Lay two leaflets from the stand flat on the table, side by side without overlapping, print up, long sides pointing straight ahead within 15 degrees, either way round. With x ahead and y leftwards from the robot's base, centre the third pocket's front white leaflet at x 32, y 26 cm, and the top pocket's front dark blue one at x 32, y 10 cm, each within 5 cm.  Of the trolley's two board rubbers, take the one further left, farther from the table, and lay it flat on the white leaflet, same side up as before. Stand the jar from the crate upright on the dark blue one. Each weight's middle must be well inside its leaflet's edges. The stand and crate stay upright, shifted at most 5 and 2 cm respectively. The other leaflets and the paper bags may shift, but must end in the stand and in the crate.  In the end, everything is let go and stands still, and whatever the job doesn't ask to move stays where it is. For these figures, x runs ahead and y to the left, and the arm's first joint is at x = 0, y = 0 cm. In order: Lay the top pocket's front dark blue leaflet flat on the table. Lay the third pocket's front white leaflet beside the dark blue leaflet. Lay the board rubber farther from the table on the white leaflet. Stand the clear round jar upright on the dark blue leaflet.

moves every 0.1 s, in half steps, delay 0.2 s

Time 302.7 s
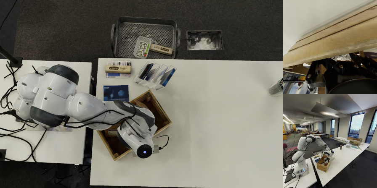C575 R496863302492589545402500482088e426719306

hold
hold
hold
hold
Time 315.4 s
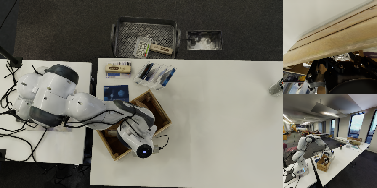C575 R496863302492589545402500482085e426719306

hold
hold
hold
hold
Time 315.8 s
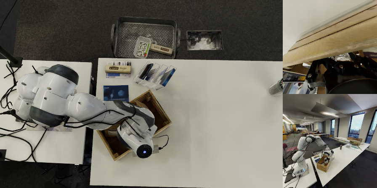C575 R496863302492589545402500482085e426719306

hold
hold
hold
hold
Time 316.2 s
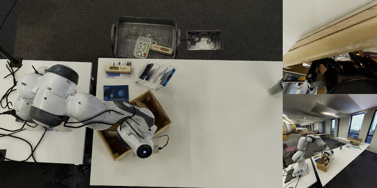C575 R496863302492589545402500482085e426719306

hold
hold
hold
hold
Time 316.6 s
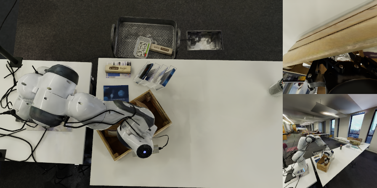C575 R496863302492589545402500482085e426719306

hold
hold
hold
hold
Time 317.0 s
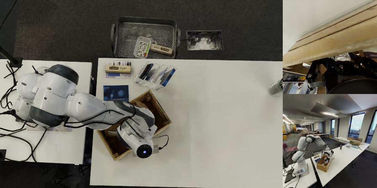C575 R496863302492589545402500482085e426719306

hold
hold
hold
hold
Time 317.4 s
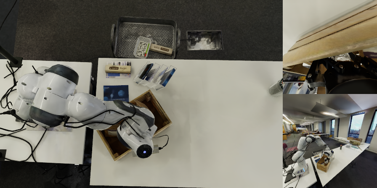C575 R496863302492589545402500482085e426719306

hold
hold
hold
hold
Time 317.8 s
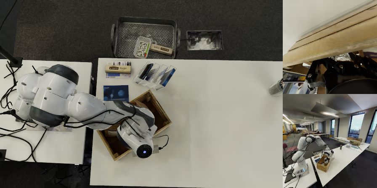C575 R496863302492589545402500482085e426719306

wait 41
R499496496492500499490
R500492490486502498490
R498486484476502495490
R497482477468502494490
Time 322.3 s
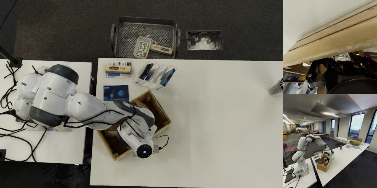C575 R496863302492589544402500482085e426719307

R496476472464502492490
R492472470463502491490
R491468472467502490490
R488466471470502490490
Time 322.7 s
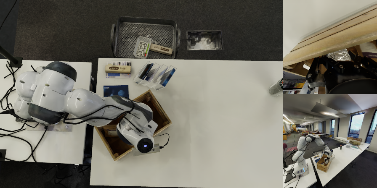C575 R496863300492594534402498482085e424717309

R488464471474502492490
R489462473475502491490
R494464482481502492490
R495468491488502491490
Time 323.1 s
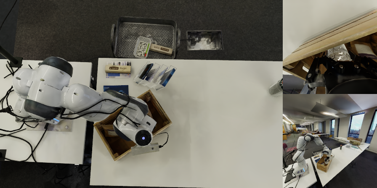C575 R495861296493597521402497482085e422715312

R498470497492502493490
R500472497494502492490
R500474497494502492490
R502474499494500492490
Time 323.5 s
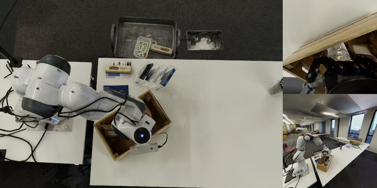C575 R495860294494598518402497482085e420714313

R500476500495500494490
R498482501
R498490501
hold
